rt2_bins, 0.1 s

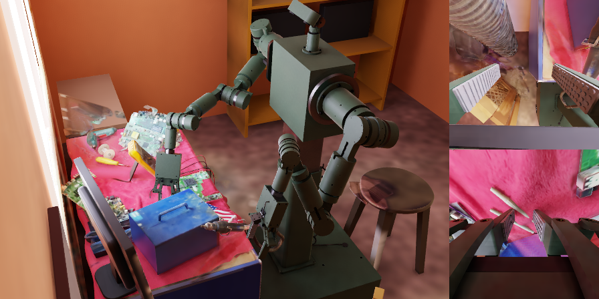R 588 24 20, 24 38 -90, -91 41 -7, 34. L 394 440 132, 29 1 -96, 0 -100 -1, 85. Camera 879 1468 1289, -29 -77 -56, -94 35 0

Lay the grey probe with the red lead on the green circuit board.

0 124 127 128 123 127 139 176 128 128 128 128 128 128 0
